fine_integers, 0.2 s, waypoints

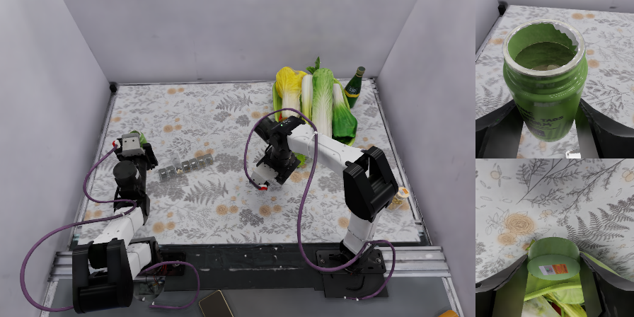R 296 -112 87, 4 3 -100, 64 77 5, 48. L 335 347 151, 99 14 -8, 14 -99 0, 49. Camera -188 20 950, 51 2 -86, -1 -100 -2
29560,-11197,8680,10585,29309,635,4828,33523,34710,15136,-22276,-1590,-20648,4907

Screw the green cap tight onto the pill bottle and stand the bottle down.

27319,-12654,11465,16987,26236,1614,425,33523,34710,15135,-22274,-1590,-20650,648
